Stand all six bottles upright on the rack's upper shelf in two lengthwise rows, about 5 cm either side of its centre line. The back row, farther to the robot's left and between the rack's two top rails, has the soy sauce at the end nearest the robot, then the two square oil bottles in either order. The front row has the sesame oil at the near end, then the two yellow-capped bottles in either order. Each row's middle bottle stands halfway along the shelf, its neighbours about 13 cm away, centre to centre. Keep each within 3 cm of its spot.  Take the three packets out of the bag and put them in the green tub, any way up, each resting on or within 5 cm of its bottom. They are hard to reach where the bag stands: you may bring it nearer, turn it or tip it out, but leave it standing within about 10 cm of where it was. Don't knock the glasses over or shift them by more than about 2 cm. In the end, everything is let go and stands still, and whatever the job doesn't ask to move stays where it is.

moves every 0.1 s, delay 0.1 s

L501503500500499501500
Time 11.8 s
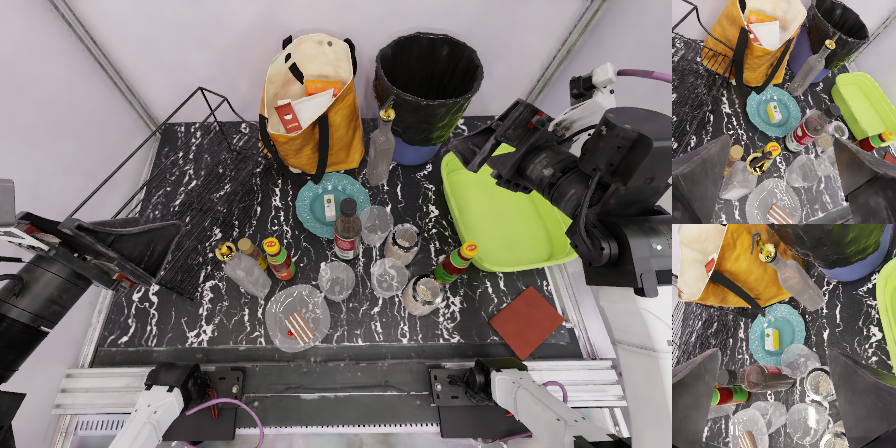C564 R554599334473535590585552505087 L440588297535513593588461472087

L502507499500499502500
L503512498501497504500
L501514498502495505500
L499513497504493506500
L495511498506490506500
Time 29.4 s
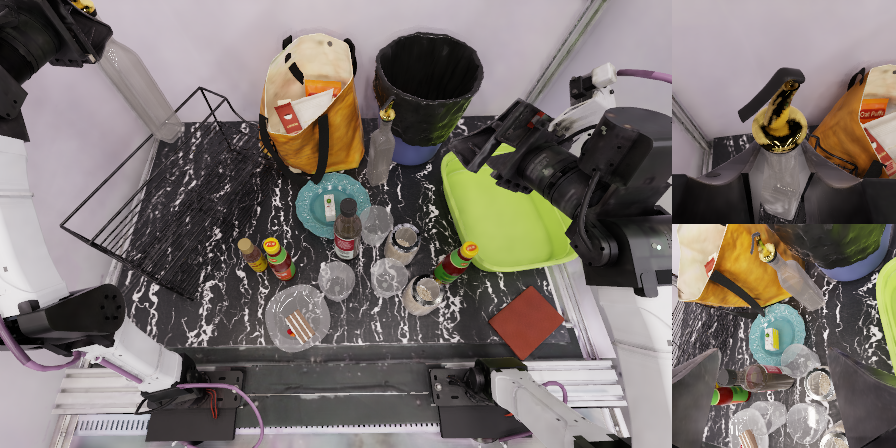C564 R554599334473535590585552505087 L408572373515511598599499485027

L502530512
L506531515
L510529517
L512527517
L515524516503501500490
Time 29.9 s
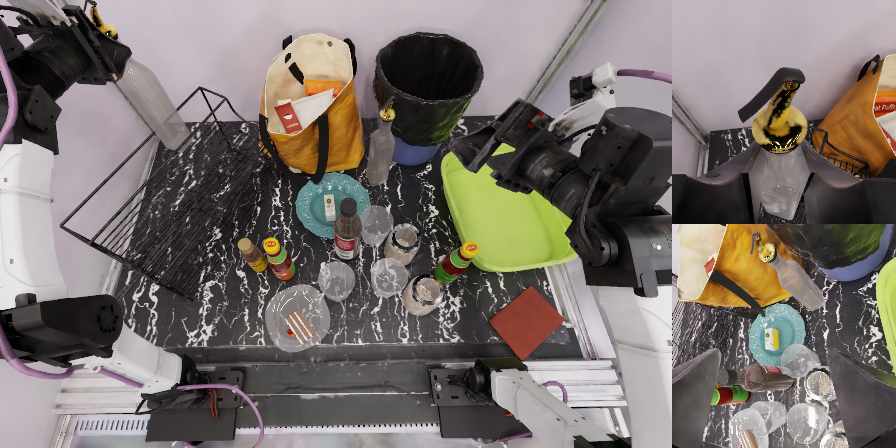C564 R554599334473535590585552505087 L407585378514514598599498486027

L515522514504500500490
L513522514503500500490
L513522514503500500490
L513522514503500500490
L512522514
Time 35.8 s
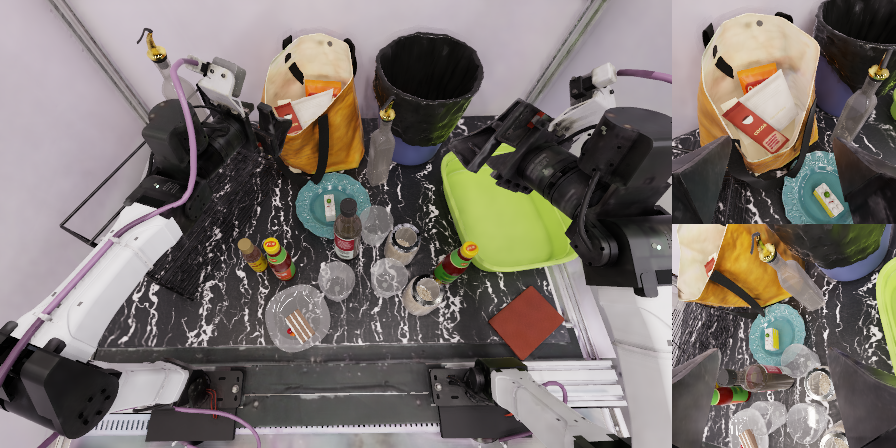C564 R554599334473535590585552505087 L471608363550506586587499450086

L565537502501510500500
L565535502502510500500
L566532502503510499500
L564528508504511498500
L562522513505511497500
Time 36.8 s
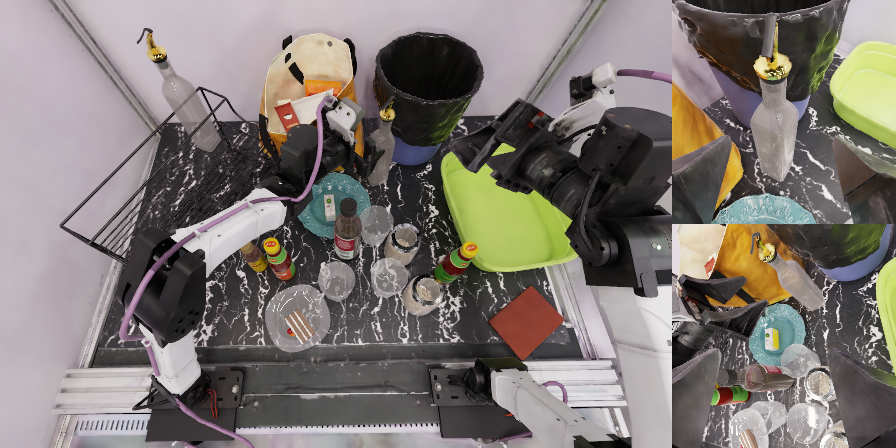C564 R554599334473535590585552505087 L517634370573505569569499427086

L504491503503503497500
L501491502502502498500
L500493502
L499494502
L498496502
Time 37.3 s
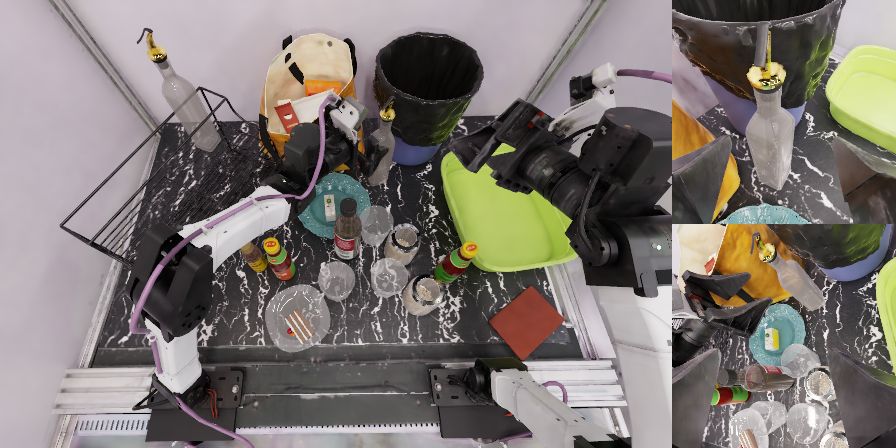C564 R554599334473535590585552505087 L519633370574503567567500426086

L498498502
L498498502
L498498503
L498499503
L498500502
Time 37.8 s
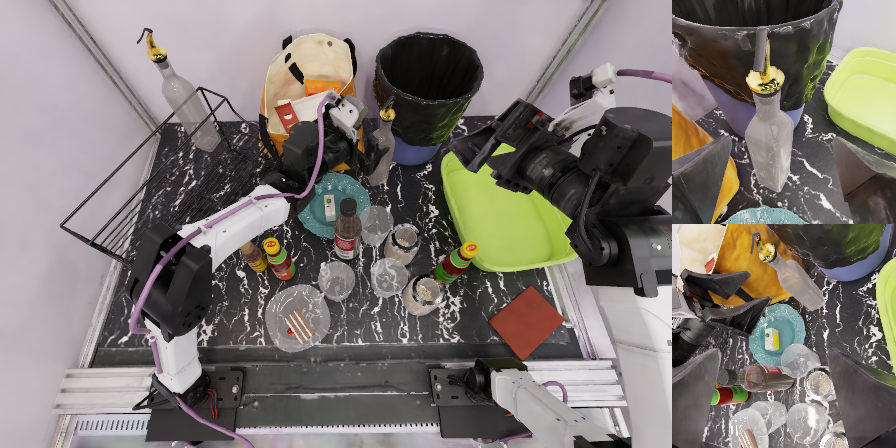C564 R554599334473535590585552505087 L519632371575502566566500425086

L499502501
L500503500
L500502500
L500503500
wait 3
L504504506500497500500
L508508513500495500500
L513511521500491500500
L517512526500489500500
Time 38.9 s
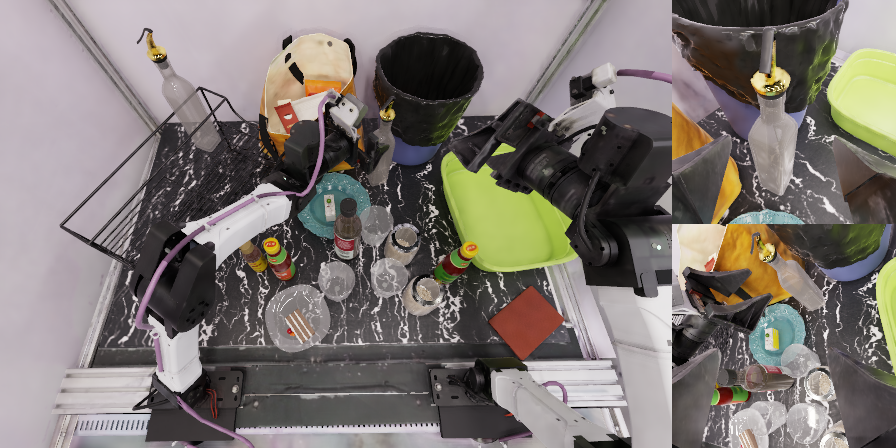C564 R554599334473535590585552505087 L520634373574502567567500426086

L519510526500490500486
L522509523500493500486
L518508516499496501474
L513509511498497501484
L507507504497498502488
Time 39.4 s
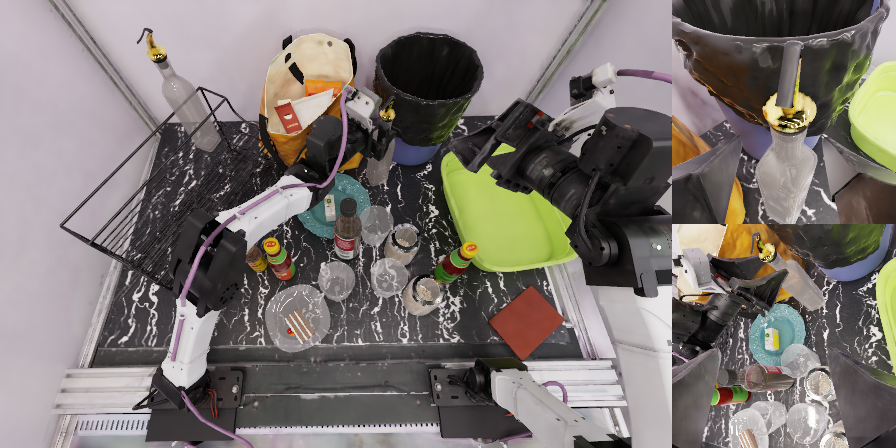C564 R554599334473535590585552505087 L526638384569500573573500431063

L505504500498498501500
L504502498
L503501498
L503502498
L504502497
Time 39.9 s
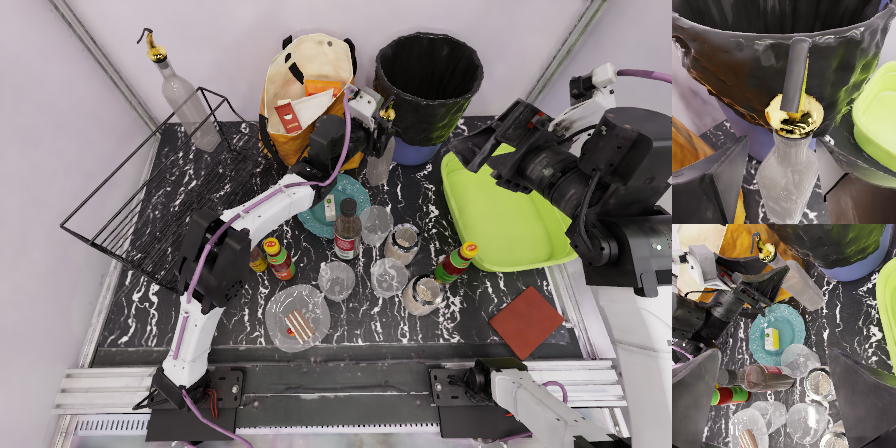C564 R554599334473535590585552505087 L527639385568500573573500432057

L504502497
L503501498
hold
hold
L498501501
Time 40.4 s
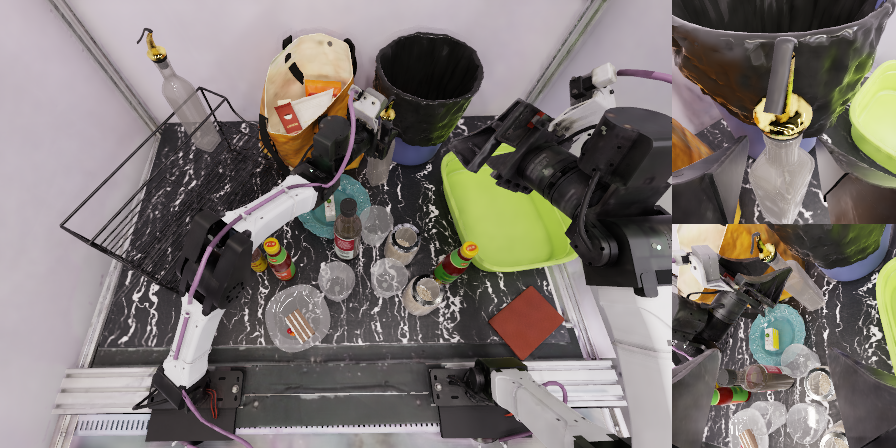C564 R554599334473535590585552505087 L528639384568501574574500432057

hold
hold
hold
L500500500500500500460
L500500500500500500460
L500500500500500500460
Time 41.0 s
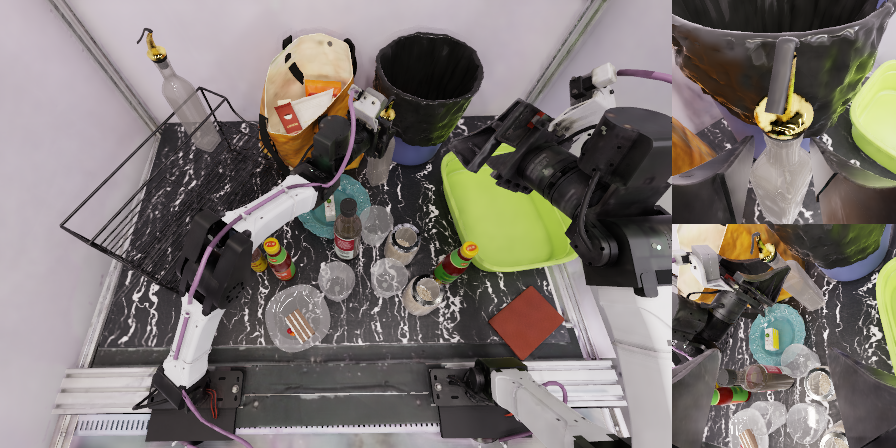C564 R554599334473535590585552505087 L528639384567502574574500433037

L500500500500500500474
L500501500500500500474
L500500500500500500474
L500485500503500498490
L500469500507500495490
L498454498509500494490
L496440497510500493490
L493424495510500493490
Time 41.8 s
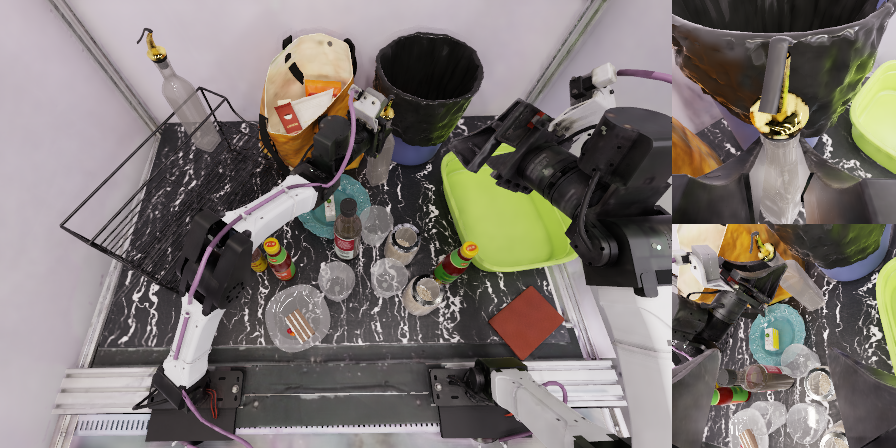C564 R554599334473535590585552505087 L528639384567502574574500433026

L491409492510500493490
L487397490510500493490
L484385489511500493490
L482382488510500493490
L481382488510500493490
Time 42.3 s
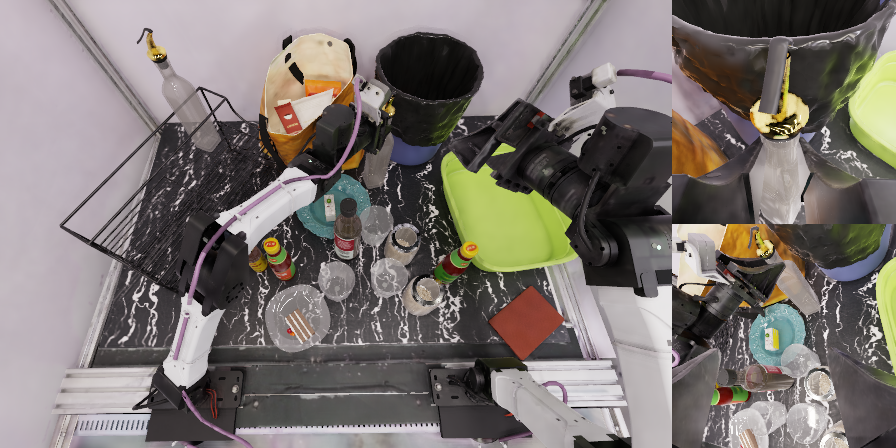C564 R554599334473535590585552505087 L528636384567511573574499433026

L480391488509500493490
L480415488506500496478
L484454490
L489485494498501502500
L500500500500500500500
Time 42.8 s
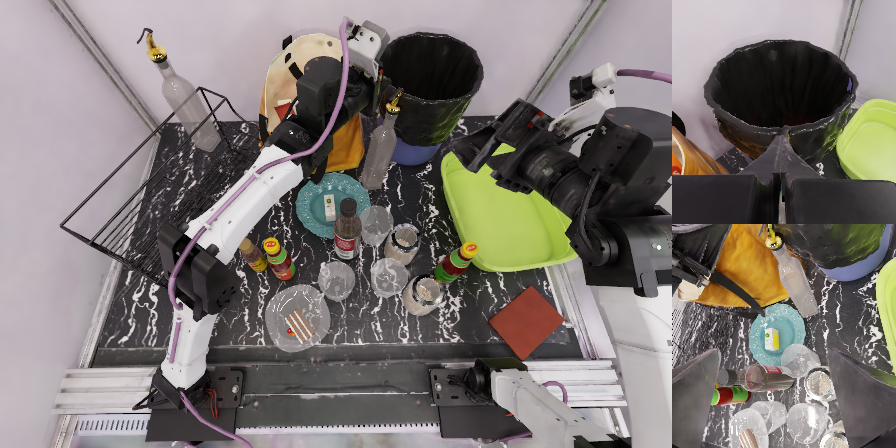C564 R554599334473535590585552505087 L525607382567500574574500433000

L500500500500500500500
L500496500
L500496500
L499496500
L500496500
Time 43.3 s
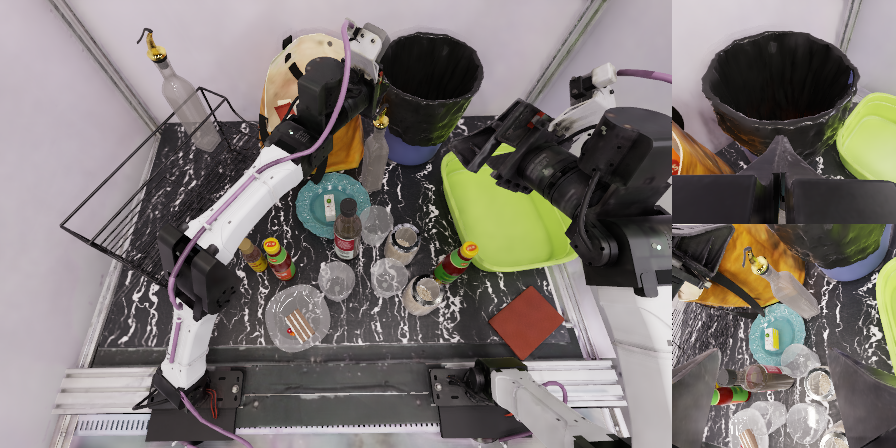C564 R554599334473535590585552505086 L525608382567502574574500433000

L500496500
L500496500
L497497497501500499529
L494497493501499499529
L489500486501498499540
L482500478501498499531
L477491471503497498540
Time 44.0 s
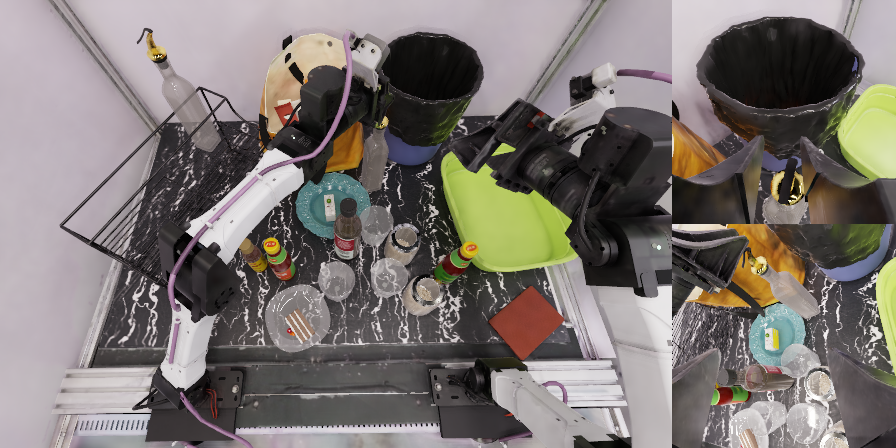C564 R554599334473535590585552505086 L524616381566506575575499434039

L475480468507497495540
L478483471508497494526
L482495474508497495511
L487510481506498496500
L490521485505498497500
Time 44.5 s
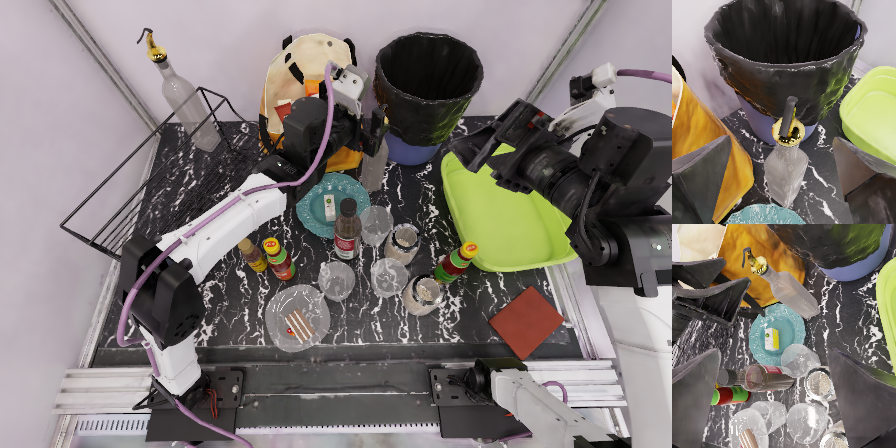C564 R554599334473535590585552505086 L517621372564506577577499436086

L493521489505499497500
L494516491506499496500
L496502493507500495500
L498495495506500496500
L498491496505500497500
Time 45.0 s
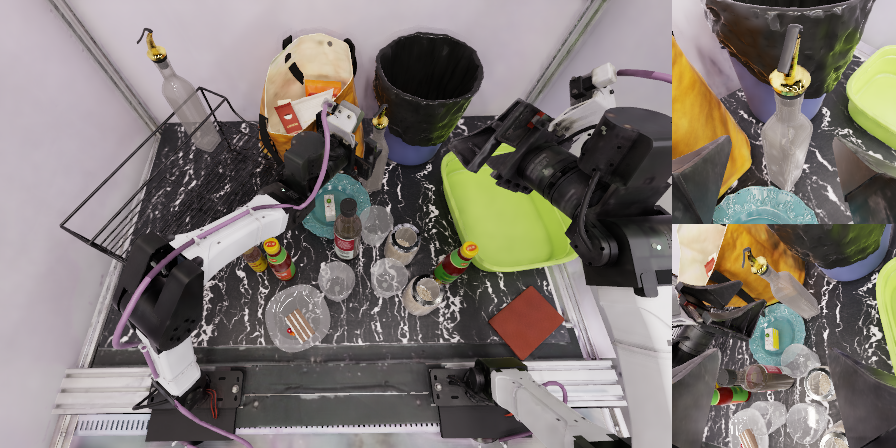C564 R554599334473535590585552505086 L514634369563506578578499437086

L498491496504500498500
L498495495503500499500
L498497495
L498498495
L498498495
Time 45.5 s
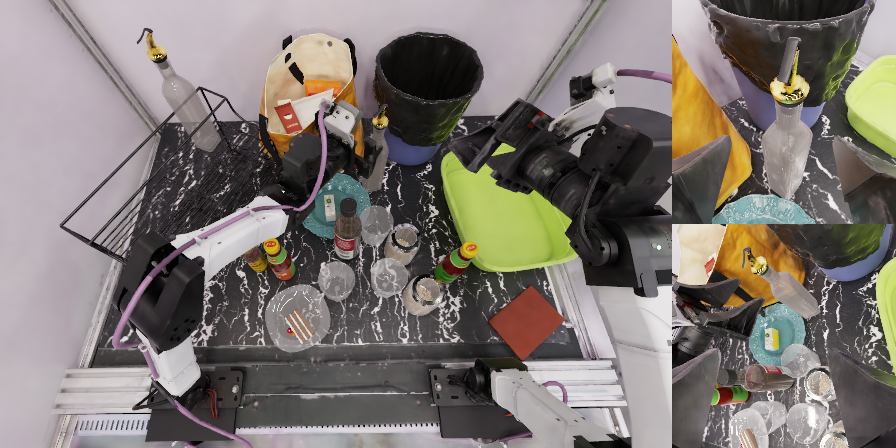C564 R554599334473535590585552505086 L515632369563502578578500437086

L498498495
L498495496
L499491498
L499488499
L499490499
